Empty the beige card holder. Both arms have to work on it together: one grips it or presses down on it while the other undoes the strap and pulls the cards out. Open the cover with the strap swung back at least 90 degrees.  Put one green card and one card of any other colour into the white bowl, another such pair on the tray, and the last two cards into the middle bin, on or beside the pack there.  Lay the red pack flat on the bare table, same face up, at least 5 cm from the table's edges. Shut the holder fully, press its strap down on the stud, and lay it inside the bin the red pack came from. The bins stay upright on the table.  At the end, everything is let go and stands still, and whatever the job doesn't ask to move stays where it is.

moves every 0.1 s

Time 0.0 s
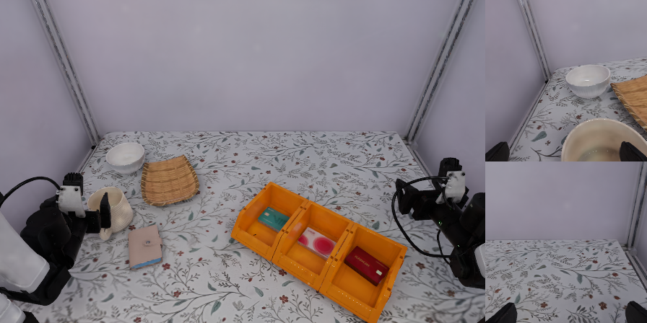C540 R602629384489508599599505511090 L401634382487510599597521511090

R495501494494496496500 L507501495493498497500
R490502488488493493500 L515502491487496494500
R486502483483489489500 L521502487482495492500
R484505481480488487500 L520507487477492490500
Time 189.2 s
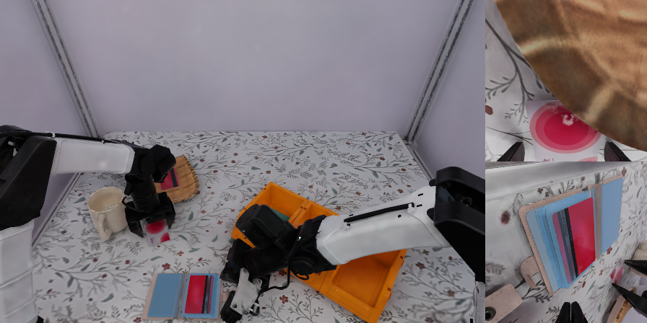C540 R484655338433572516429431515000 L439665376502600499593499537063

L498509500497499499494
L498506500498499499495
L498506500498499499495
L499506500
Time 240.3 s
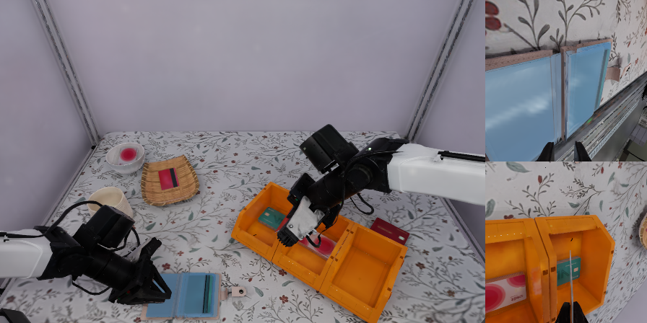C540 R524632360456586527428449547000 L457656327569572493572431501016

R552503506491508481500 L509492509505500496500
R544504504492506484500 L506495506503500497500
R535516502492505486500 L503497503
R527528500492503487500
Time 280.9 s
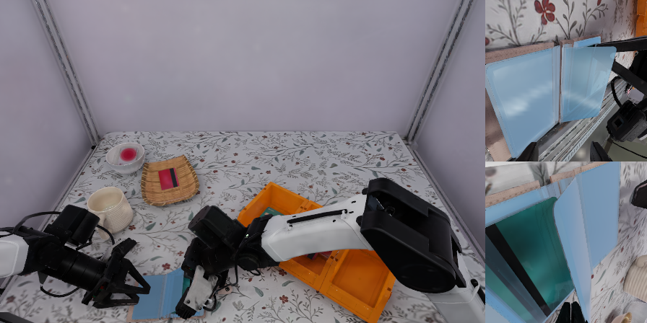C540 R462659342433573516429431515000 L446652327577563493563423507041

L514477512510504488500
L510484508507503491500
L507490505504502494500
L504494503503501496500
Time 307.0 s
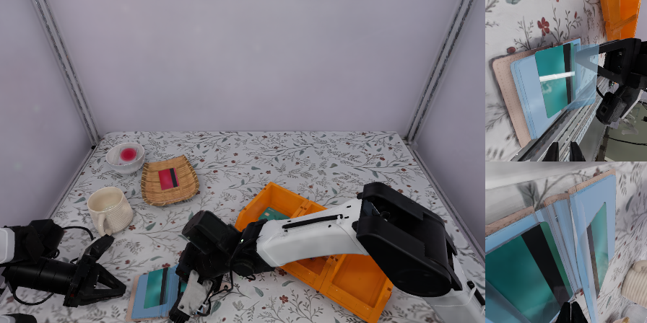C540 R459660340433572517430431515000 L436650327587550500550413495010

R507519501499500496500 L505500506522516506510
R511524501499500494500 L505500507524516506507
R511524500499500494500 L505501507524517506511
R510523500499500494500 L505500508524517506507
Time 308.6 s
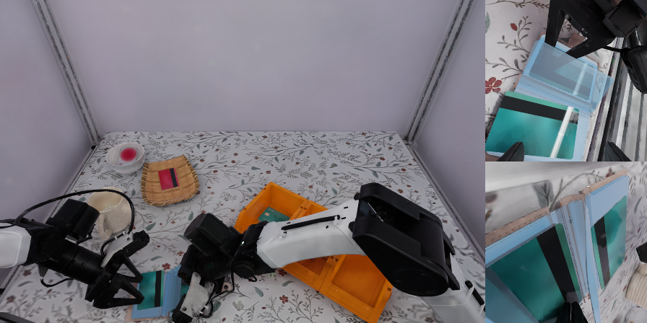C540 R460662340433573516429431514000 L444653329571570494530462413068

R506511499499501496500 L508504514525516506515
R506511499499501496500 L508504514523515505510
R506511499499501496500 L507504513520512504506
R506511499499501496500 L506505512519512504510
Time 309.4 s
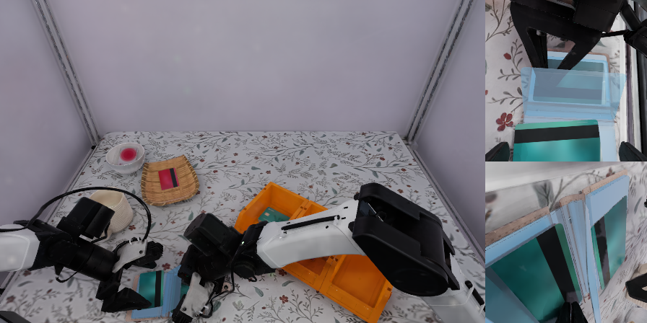C540 R460662340433573516429431514000 L448656332566575501509493401089

R506511499499501496500 L500503505505502502500
R506511499499501496500 L500503504504502501500
R506511499499501496500 L500502503503501501500
R506511499499501496500 L500502503503501501500
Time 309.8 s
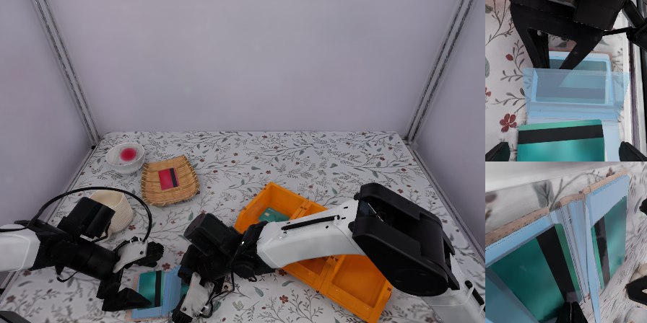C540 R460662340433573516429431514000 L448656333565576502508495400089

R506511499499501496500 L500502502
R506511499499501496500 L500502501
R506511499499501496500
R506511499499501496500
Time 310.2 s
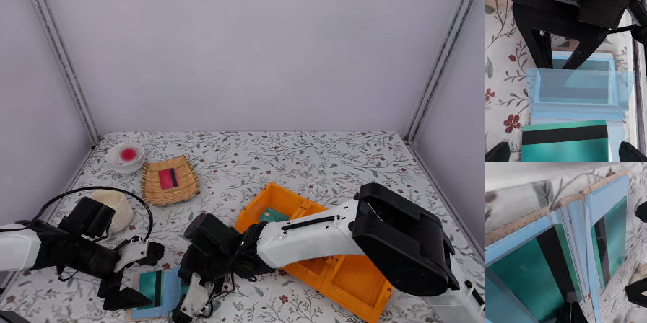C540 R460662340433573516429431514000 L448656334565576503508497400089

R506511499499501496500
R506511499499501496500 L500501498
R506511499499501496500 L500501498
R506511499499501496500 L500501498
R506511499499501496500
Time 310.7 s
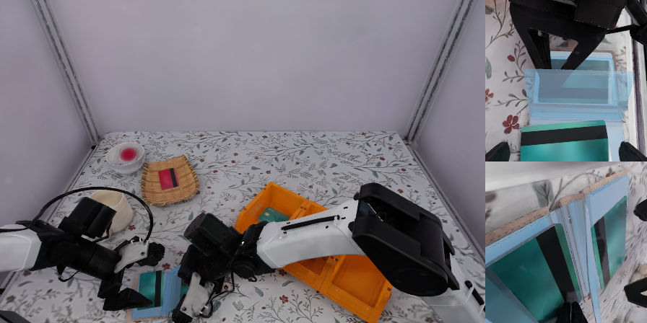C540 R460662340433573516429431514000 L448656334565576503507497400089

R506511499499501496500
R506511499499501496500
R506511499499501496500
R506511499499501496500
R506511499499501496500 L498498501497493502500
R506511499499501496500 L497498502494486504500
R506511499499501496500 L495496502491480506495
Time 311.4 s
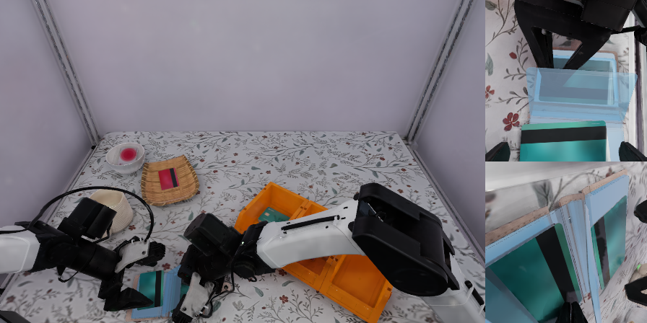C540 R460662340433572516429431514000 L448656334563577505513496401088

R506511499499501496500 L494497502489476508495
R506511499499501496500 L491498502488474509494
R506511499499501496500 L491497504487472509495
R506511499499501496500 L491495506488471509494
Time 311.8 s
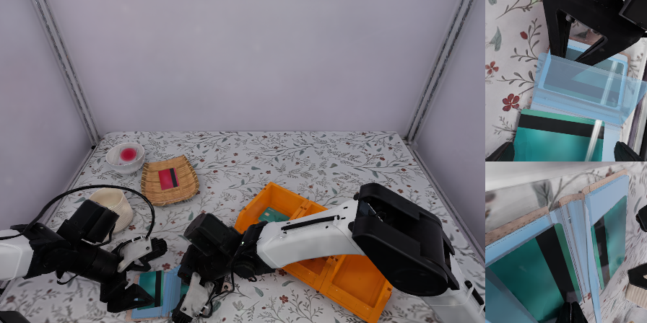C540 R460662340433572516429431514000 L447656333555583509533488407080

R506511499499501496500 L493492508489471509495
R506511499499501496500 L493492508489471509494
R506511499499501496500 L493493508489471509495
R506511499499501496500 L493494508489470509494
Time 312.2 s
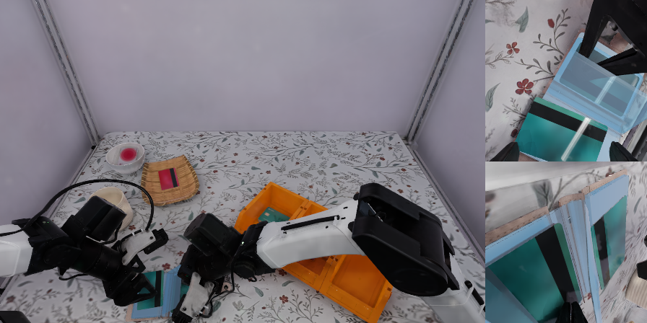C540 R460662340433572516429431514000 L446655334546588514556484419072

R506511499499501496500 L493496506489471510500
R507511499499501496500 L493497506489471510500
R507511499499501496500 L493497506490471510500
R506511499499501496500 L494497506490471510500
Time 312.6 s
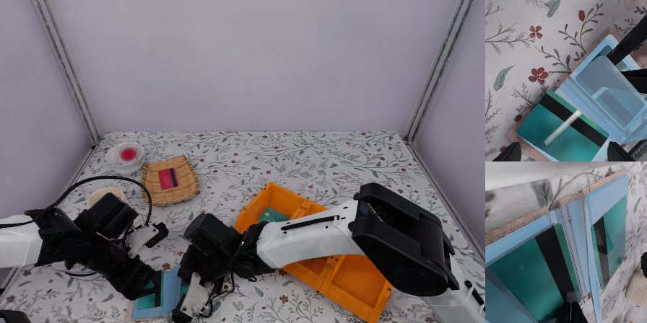C540 R460662340433572516429431514000 L445655335534593514575482436070

R506511499499501496500 L494497506490471510500
R507511499499501496500 L495497506490471510500
R507511499499501496500 L495498505490471510500
R507511499499501496500 L495498504490471510500
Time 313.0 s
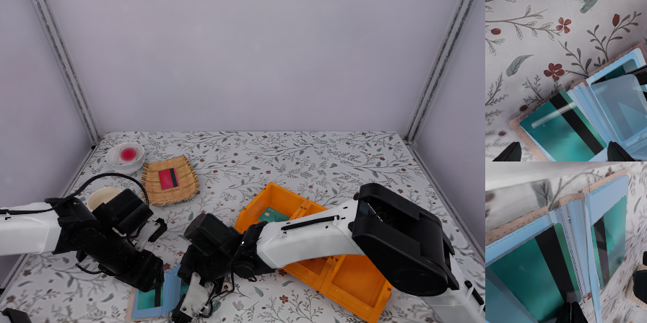C540 R460662340433572516429431514000 L446655337523597512589484458070

R507511499499501496500 L495498503490471510500
R506511499499501496500 L495498504490471510495
R506511499499501496500 L495498503490472511495
R507511499499501496500 L495499502491473511495
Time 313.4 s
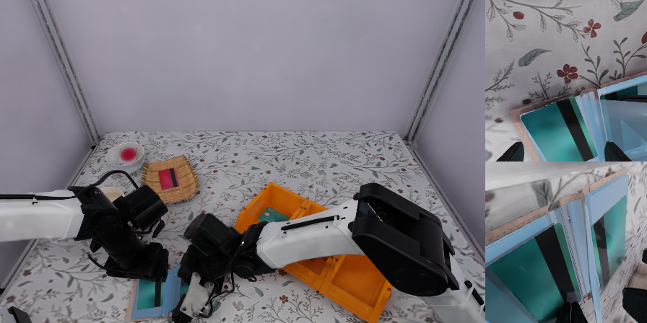C540 R460662340433572516429431514000 L446656338513599507598488483065

R507511499499501496500 L495499501491474511500
R507511499499501496500 L494500500491474511500
R506511499499501496500 L494501501491475511500
R507511499499501496500 L493503500493481509500
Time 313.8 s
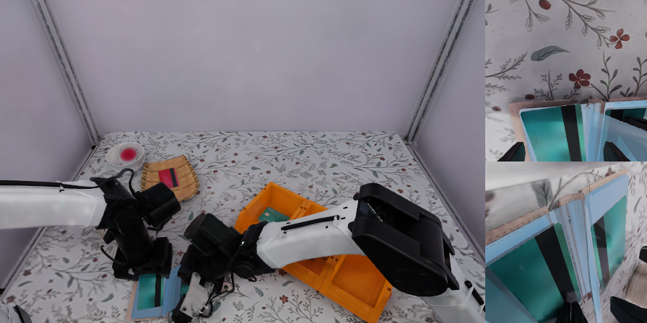C540 R460662340433572516429431514000 L447657339505600500600495505063

R507511499499501496500 L493504499495486507500
R506511499499501496500 L492505498497490506500
R507511499499501496500 L494505499497493505500
R507511499499501496500 L494504499498495505500
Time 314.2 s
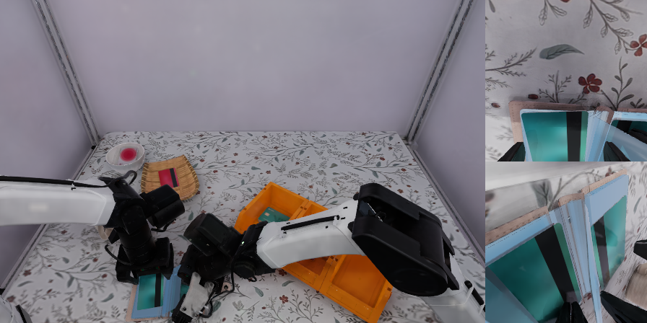C540 R460662340433572516429431514000 L447659338502600497599498514063

R507511499499501496500 L494502500498496504500
R507511499499501496500 L496500500499498503500
R507511499499501496500 L495500501499498503500
R507511499499501496500 L496500500499499503500
R507511499499501496500 L496500500499499503500
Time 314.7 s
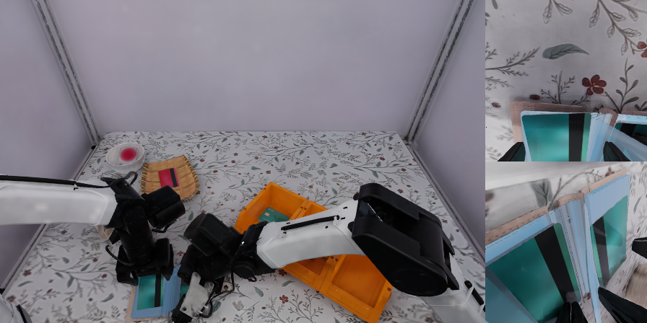C540 R460662340433572516429431514000 L446660338501600497599499515063

R507511499499501496500 L496500500499499503500
R507511499499501496500 L497499500
R507511499499501496500 L498498501
R507511498499501496500 L499498501
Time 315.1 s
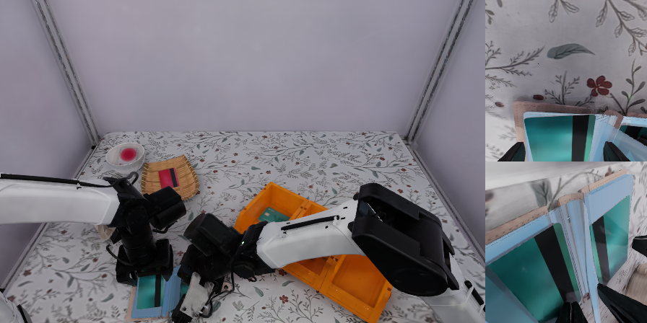C540 R460662340433572516429431514000 L446660338499600496599501516063

R507511498499501496500 L499498501
R507511499499501496500
R507511499499501496500
R507511498499501496500
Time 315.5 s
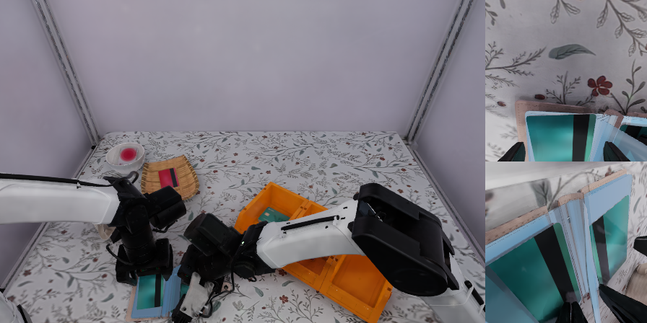C540 R460662340433572516429431514000 L445660338499600496599502516063

R507511498499501496500
R507511499499501496500
R507511499499501496500
R507511498499501496500 L498501501500505503500
R507511498499501496500 L495503501499510506500
R507511499499501496500 L496503501499510506500
R507511499499501495500 L496503499498509505500
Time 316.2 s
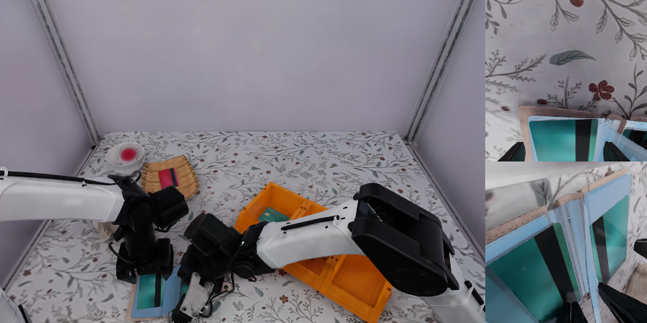C540 R460662340433572516429431514000 L445660339495600496599506512063

R507511499499501495500 L497503498499506503500
R507511498499501495500 L498504498499504501500
R507511498499501496500 L499506497500504501500
R507511498499501496500 L499508497499503501500
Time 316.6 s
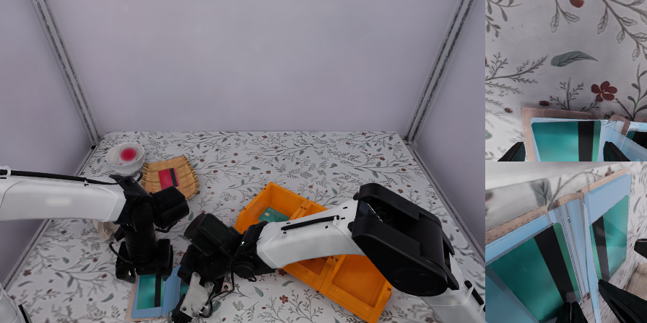C540 R460662340433572516429431514000 L444660339493600496599507510063

R507511499499501496500 L499508497499503500500
R507511499499501495500 L499508497
R507511498499501495500 L500506497500503500500
R507511498499501496500 L500506497
R507511498499501496500 L500506497
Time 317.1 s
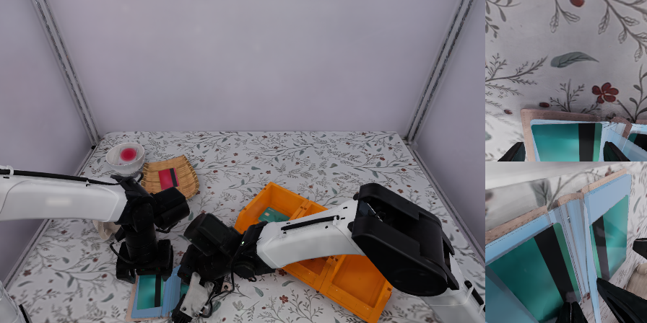C540 R460662340433572516429431514000 L444661339493600495599508510063

R507511499499501496500 L500506497
R507511499499501496500 L499506498
R507511498499501495500 L499504498
R507511498499501495500 L500502500
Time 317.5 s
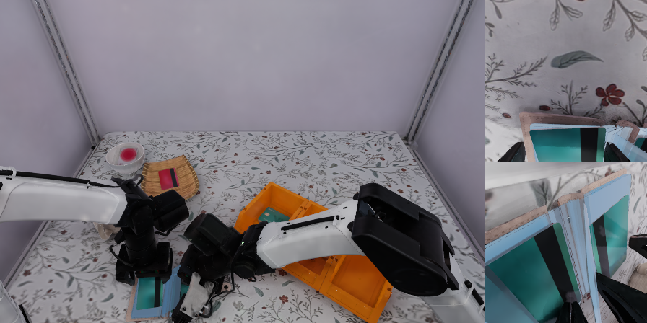C540 R460662340433572516429431514000 L444662339493600495599508508063

R507511498499500496500
R507511499499501496500
R507511498499501496500
R507511498499501495500
R507511498499501496500 L501500500500500500495
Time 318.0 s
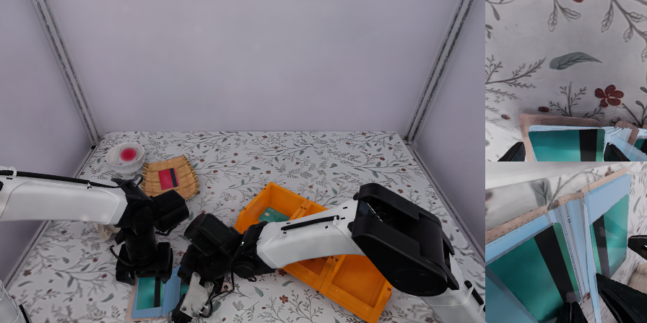C540 R460662340433572516429431514000 L444662339493600495599508508062

R507511499499501496500 L502500500500500500495
R507511498499501495500 L502500500500500500495
R507511498499500495500 L502500500
R507511498499501496500 L502499501500499499495
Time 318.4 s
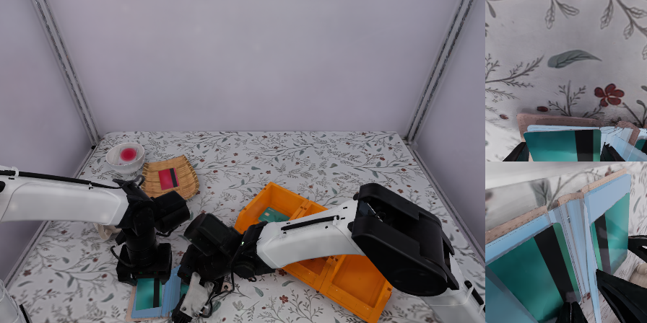C540 R460662340433572516429431514000 L444663338492600495599508507056

R507511498499501496500 L502499501500499499494
R507511498499501496500 L502499501500499499494
R507511498499501495500 L502499501500500499494
R507511498499501495500 L502499501500500499495
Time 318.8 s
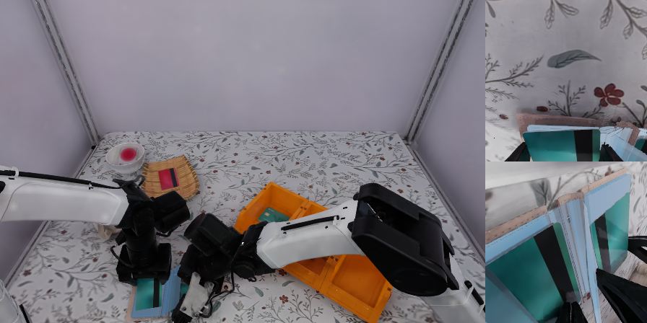C540 R460662340433572516429431514000 L444663338492600495599508507055

R507511498499500495500 L502499501500500499495
R507511498499500496500 L502499501500500499507
R507511498499501495500 L502499501
R507511498499501495500 L502499501
R507511498499501495500 L502499501
R507511498499501495500
R507511498499501495500
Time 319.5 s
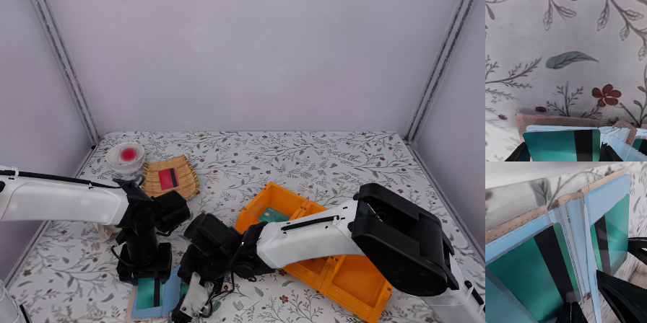C540 R460662340433572516429431514000 L444663339493600495599508507055

R507511498499501496500
R507511498499501495500
R507511498499500495500
R507511498499500495500
R507511498499501495500
R507511498499501495500
R507511498499501495500 L499496499
R507511498499501495500 L498492499
R507511498499501495500 L496485499
R507511498499501495500 L493479498
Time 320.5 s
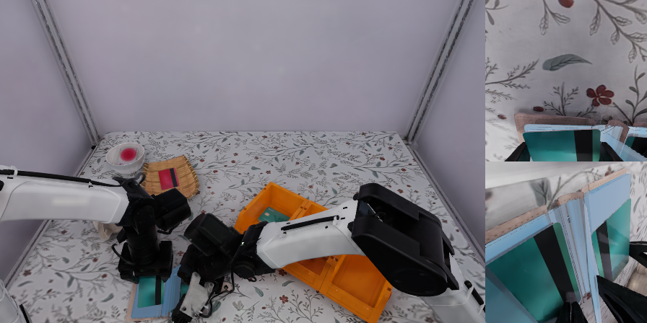C540 R460662340433572516429431514000 L445661339493600496600507507055

R507511498499501495500 L492481497
R507511498499501495500 L492485496
R507511498499500495500 L492491496
R507511498499500495500 L492495496
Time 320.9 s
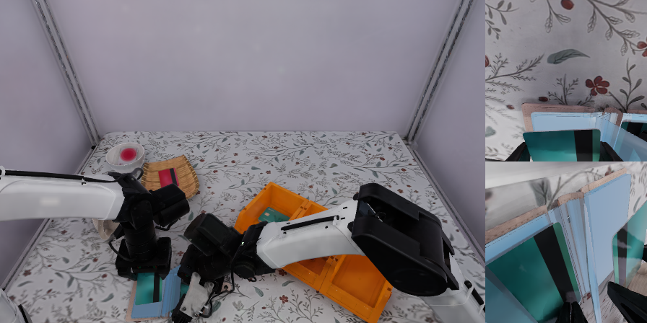C540 R460662340433572516429431514000 L445658339493600496600507506055

R507511498499501495500 L493495497
R507511498499501495500 L494495498
R507511498499501496500 L494495498
R507511498499501495500 L495497499
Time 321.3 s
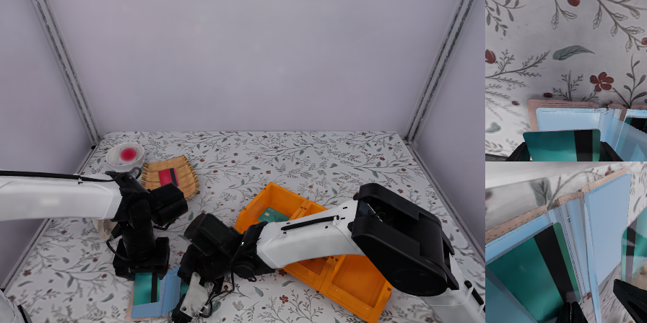C540 R460662340433572516429431514000 L444657339493600496600507506055

R507511498499501495500 L497499500
R507511498499501495500
R507511498499501495500
R507511498499501495500
R507511498499501495500
R507511498499500495500
R507511498499500495500
R507511498499501495500
R507511498499501495500
R505507498499501497500 L499488506501500501500
R503504498 L498474513503500501500
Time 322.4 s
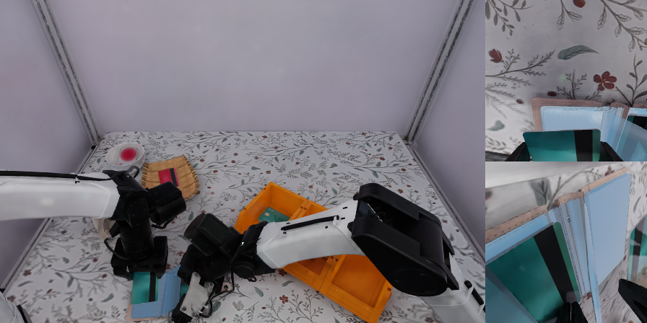C540 R460662340433572516429431514000 L443656339493600495599507507055

R502503498499501498500 L499471514
R500500498499501499500 L498466521504501500500
R498497498500501500500 L493465523505501501500
R498496498 L492470520504501501500
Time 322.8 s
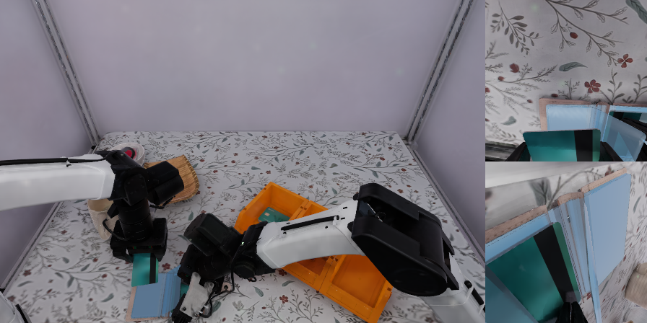C540 R460662340433572516429431514000 L444647346495600498600506508055

R498496498 L491475527505502501500
R498496498 L490480531505503502500
R498496498 L490483533505502502500
R496492498 L490487540506502502500
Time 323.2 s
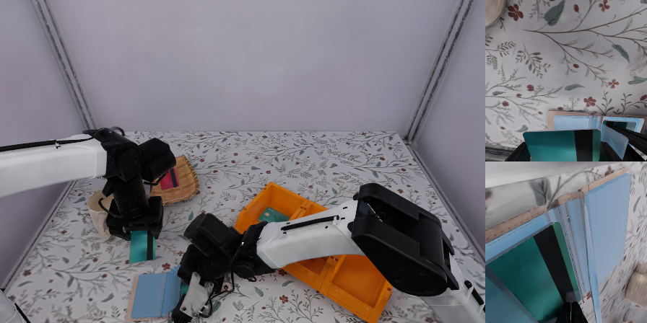C540 R460662340433572516429431514000 L441641355496600503600504509055

R494487497 L489492541505503502500
R492483497 L489494544506503502500
R488480497 L489493548507503502500
R485477498 L491493549507504502500
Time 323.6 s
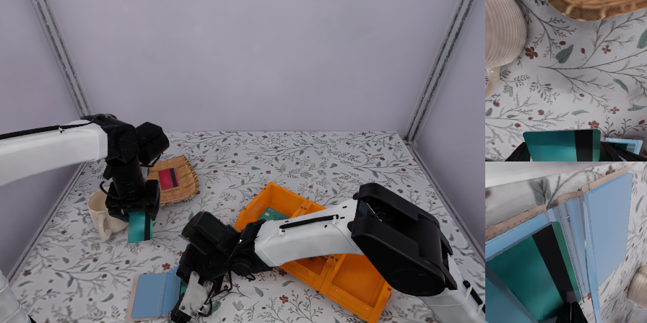C540 R460662340435574516427433515000 L437639367495600507599505509055

R481475498 L492492551508504501500
R478473497501501505500 L492492552508504501500
R474472496501500506500 L492492552509503501500
R472470494501500507500 L492492552509503501500
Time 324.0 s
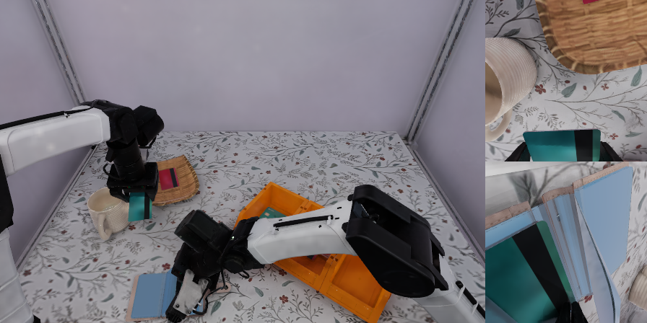C540 R457662341437576516426435515000 L434637381495599511600504508055

R470469494501500508500 L492492552509503501500
R469469493501500509500 L491492553509503500500
R469469493501500510500 L491493551509503500500
R467471494502500512500 L489494551509503501500
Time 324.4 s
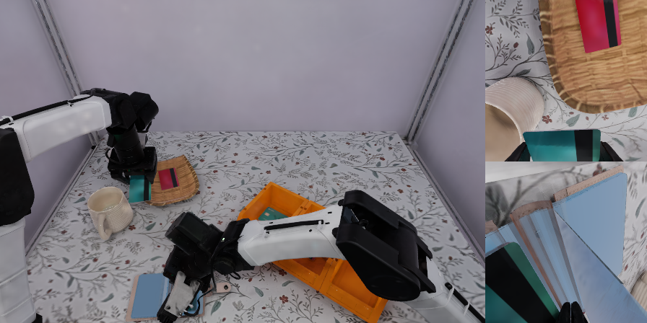C540 R453663340437576516426435516000 L431636395495598517600504507055

R466470495502500513500 L487495551510503501500
R467470497503500514500 L489495548510503501500
R466474496503500515500 L486496548510502500500
R466478495503500516500 L484497549510502500500
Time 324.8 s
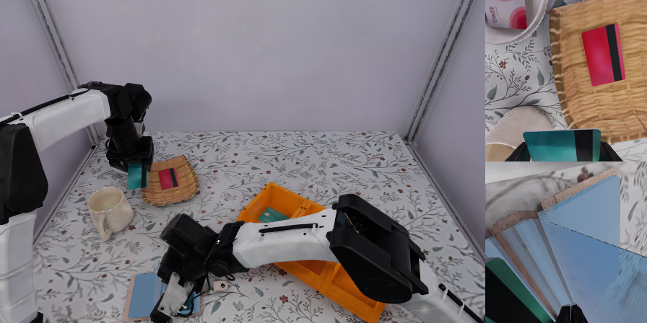C540 R450663341435574517428432516000 L426636406495598522600503506055

R467480494503499515500 L487497545510502500500
R470485494503499514500 L484499546511502500500
R474490493502499513500 L483499546511503500500
R477492492502499511500 L487498542511503500500
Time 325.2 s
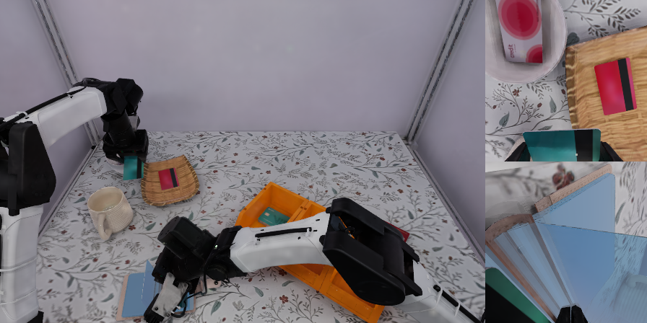C540 R445663342429568518433427514000 L420637417495596527600504506055

R481492491501499509500 L483499544511503499500
R485492490500499507500 L482500545511503499500
R487493490500499505500 L486499541511503499500
R488492490500499505500 L484500543512503498500
